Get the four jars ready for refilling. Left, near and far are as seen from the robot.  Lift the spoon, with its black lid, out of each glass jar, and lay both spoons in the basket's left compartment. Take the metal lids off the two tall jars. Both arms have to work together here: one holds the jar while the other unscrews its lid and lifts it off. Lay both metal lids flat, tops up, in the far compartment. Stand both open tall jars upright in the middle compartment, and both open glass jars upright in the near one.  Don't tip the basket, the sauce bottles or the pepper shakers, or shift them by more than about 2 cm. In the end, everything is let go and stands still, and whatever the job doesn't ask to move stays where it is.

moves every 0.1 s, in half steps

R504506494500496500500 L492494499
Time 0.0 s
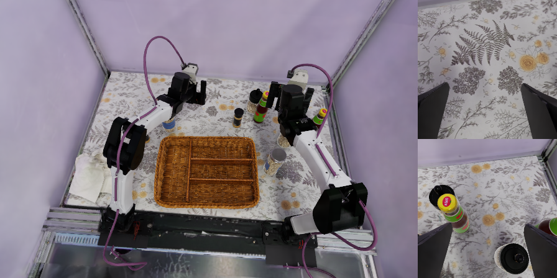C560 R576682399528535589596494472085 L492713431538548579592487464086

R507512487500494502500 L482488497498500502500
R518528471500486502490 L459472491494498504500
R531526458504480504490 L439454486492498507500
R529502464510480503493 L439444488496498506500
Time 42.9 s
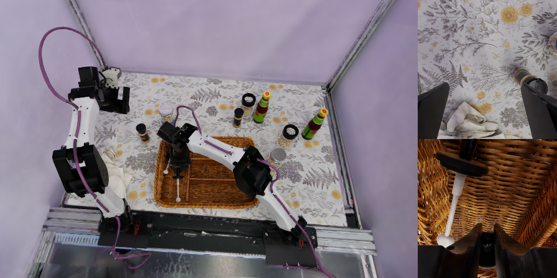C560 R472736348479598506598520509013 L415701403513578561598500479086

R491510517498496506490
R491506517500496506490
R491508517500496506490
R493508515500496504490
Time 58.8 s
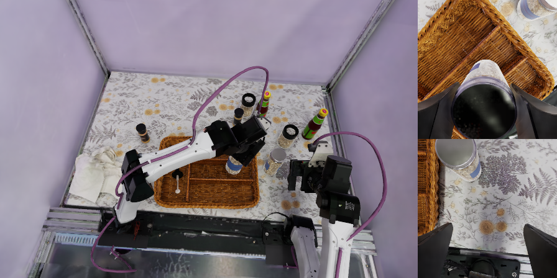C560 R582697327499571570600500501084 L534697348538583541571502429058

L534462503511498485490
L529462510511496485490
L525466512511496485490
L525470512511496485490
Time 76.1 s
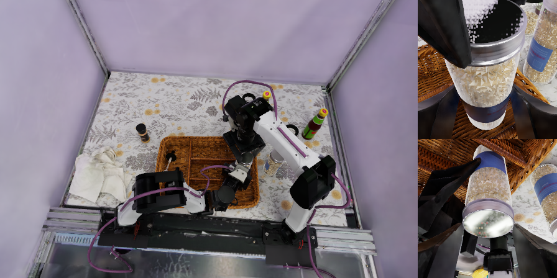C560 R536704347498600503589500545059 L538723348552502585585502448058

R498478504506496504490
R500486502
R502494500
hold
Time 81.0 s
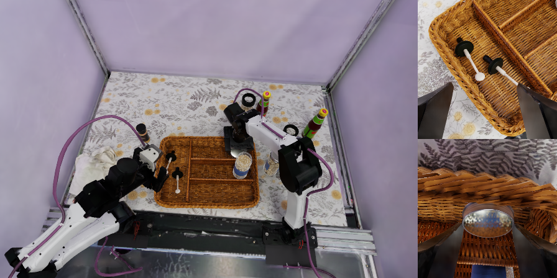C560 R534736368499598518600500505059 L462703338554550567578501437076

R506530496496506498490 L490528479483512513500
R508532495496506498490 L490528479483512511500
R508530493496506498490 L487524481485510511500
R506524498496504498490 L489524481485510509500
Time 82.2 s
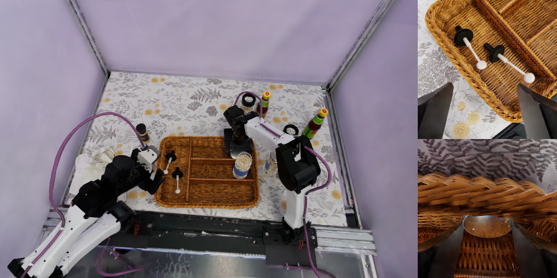C560 R534740368500599516600500503059 L459706336555557562574501433076

L502510496494502502500
L502504498
hold
hold
hold
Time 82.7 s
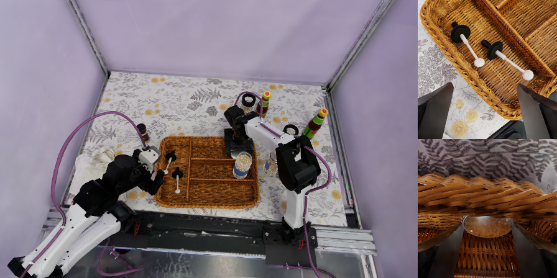C560 R534740368500599516600500502059 L459707335555558560574500433076

R500500500500500500514
R500500500500500500511
R500500500500500500511
hold
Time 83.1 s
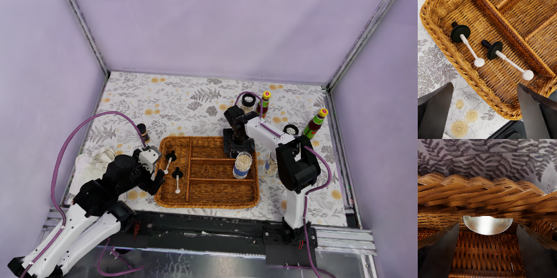C560 R534740368500599516600500502069 L459707335555558560574500433076

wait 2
R500490500502500500500
R500480500504500500500
R502452504510500501500
R503426508516502501500
R512394525522502500500
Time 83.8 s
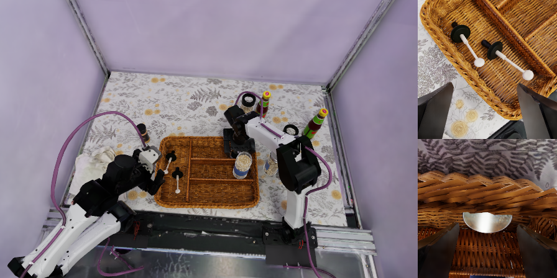C560 R535739367500599516600500502069 L459707335555558560574500433076

R519368545526502500500
R531360562528502502500
R545366565524502500500
R559378538522502496506
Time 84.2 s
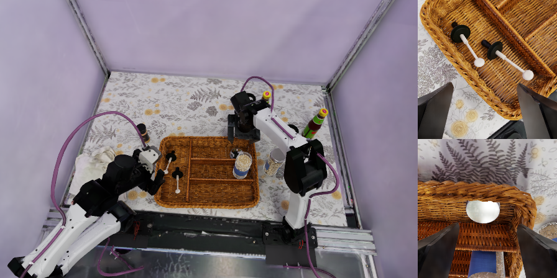C560 R538723377499596527600502498070 L459707335555558560574500433076

R563384515520500495506
R563388483524498494507
R564380465530496496500
R562388449534496497500
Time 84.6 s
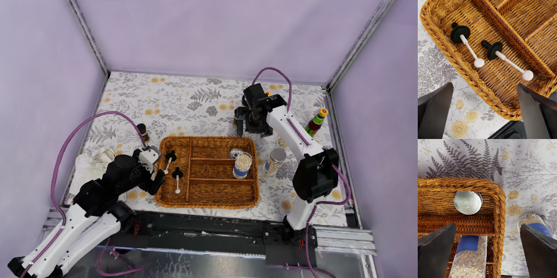C560 R547710375500594535600502497077 L459706335555558560574500432076

R563408435532498496500
R556430442528498494500
R552446446526500494505
R552454448528500496505
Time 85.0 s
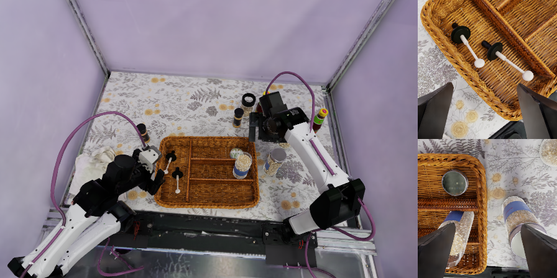C560 R555701364501590545600501496079 L459706335555558560574500433076

R550460450528500496500
R552460446530500496500
R549464452530500496500
R545474455528500496500
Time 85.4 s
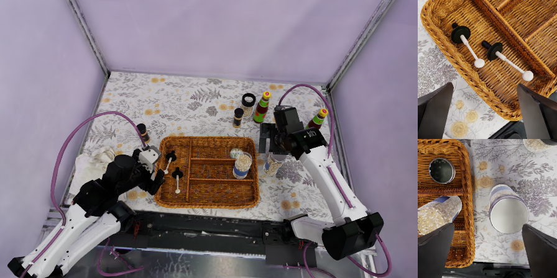C560 R563698353501585553600502495081 L459706335555558560574500433076

R534478473522498494500
R529486484520498495500
R525496492518498495500
R525504492516498495500
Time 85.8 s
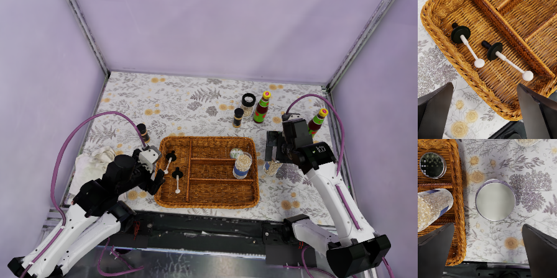C560 R566699348502582557600501494081 L459706335555558560574500433076

R522498494518498497500
R513492507518498497500
R507494516516496499500
R503498520512496497500
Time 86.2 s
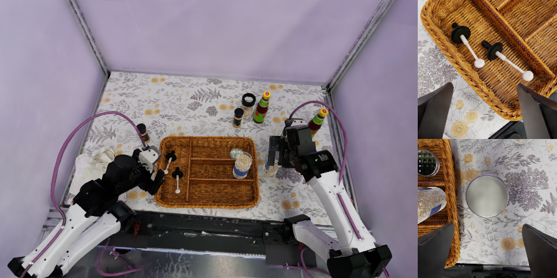C560 R569701346503581559600501494081 L459706335555558560574500433076

R504500522512496497500
R500500522512496499500
R499496520512496499500
R499490518512498499500
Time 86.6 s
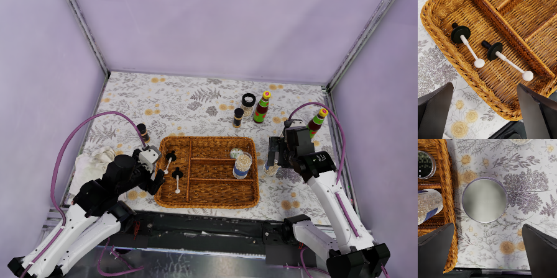C560 R570704347504580559600500494081 L459706335555558560574500433076

R499484516512496499500
R499484516510496499500
R499484514510496499500
R499486512510496499500
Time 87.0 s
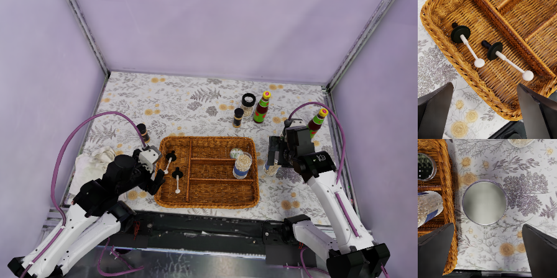C560 R570703348504579561600500494081 L459707335555558560574500433076

R499486510508498499500
R499488508506498500500
R498492504
R498494502
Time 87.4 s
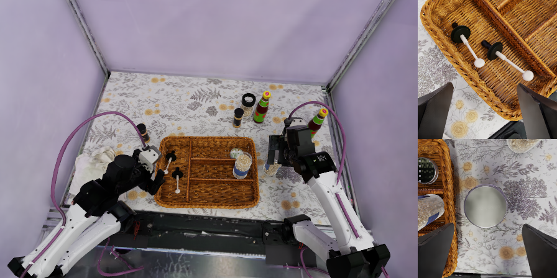C560 R570702349503578563600500495081 L459707335555558560574500433076

R500496500
R500496500
R500496500
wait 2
R498504504
R498510506
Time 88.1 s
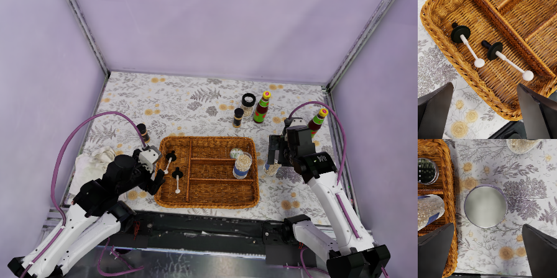C560 R570702349503578563600500495081 L459707335555558560574500433076

R499528514
R499546520
R500566526
R500572530
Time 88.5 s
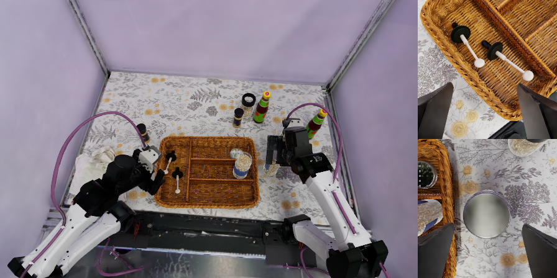C560 R569707351503577563600500495081 L459707335555558560574500433076

R498566532
R498558530
R498544524
R499534520
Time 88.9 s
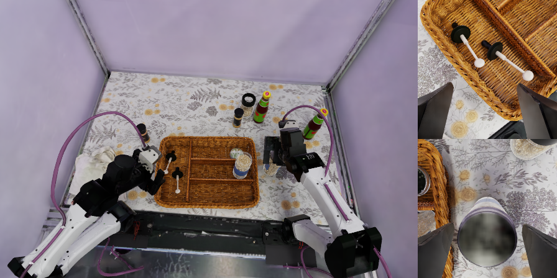C560 R569715355504577563600499495081 L459707335555558560574500433076

R499522512
R498518506
R498518500498500502460
R500520496496500502460
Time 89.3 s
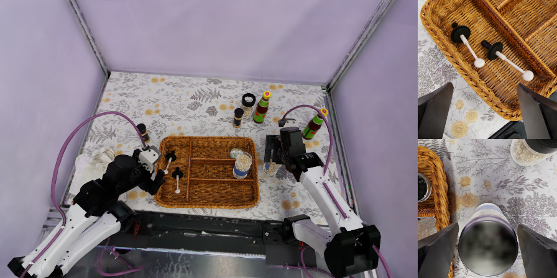C560 R569715357504576565600499495064 L459707335555558560574500433076

R500520494494500502460
R500520494494500502460
R500520494494500502460
R500520494494500500460
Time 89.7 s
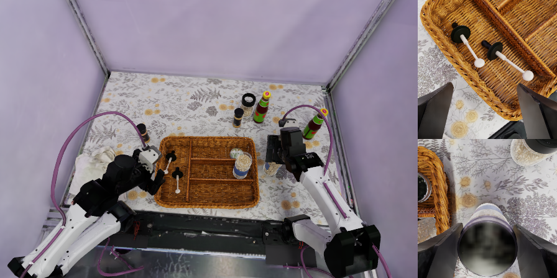C560 R569715357504576565600500495059 L459707335555558560574500433076

R502520494
R502520494
R500512494
R502504496496500500490
R502482498
R500458500500500500490
R506426506
R509392515504500500490
R508366533510500501490
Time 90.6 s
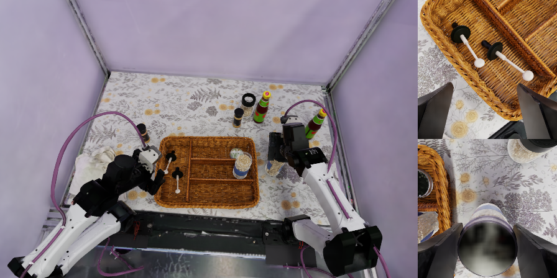C560 R570708357504578563600499494059 L459707335555558560574500433076

R507360542510500501490
R489378539
R474396534
R448420528
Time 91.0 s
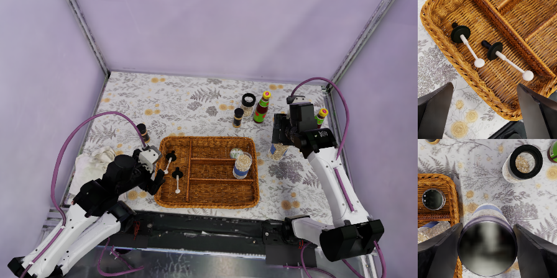C560 R571692364505576565600500493059 L459707335555558560574500433076

R428434525
R431448519
R433454519502506502490
R435454521504512502490
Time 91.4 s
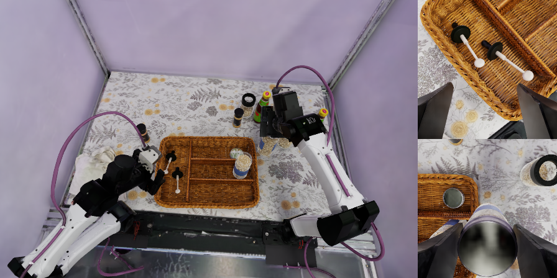C560 R558687367501579562600500498059 L459707335555558560574500433076

R428452523506512500490
R416452526510510501490
R418454526510512501490
R424454526510512501490
